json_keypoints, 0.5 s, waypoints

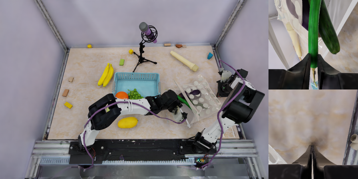R 317 -494 18, 41 2 -91, 1 -100 -1, 0. L 268 -201 98, 38 -72 -58, -36 46 -81, 13. Camera -159 13 964, 48 3 -87, 0 -100 -3
{"right": {"points": [268.0, -496.3, 127.4, 316.7, -484.5, 17.9, 316.9, -504.5, 17.6]}, "left": {"points": [222.2, -115.1, 168.0, 262.2, -193.6, 84.9, 274.0, -208.8, 111.4]}}

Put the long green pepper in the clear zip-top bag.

{"right": {"points": [266.6, -495.4, 126.9, 315.7, -484.0, 17.6, 315.8, -504.0, 17.4]}, "left": {"points": [230.5, -132.2, 157.3, 270.0, -217.7, 82.2, 276.8, -226.7, 98.8]}}
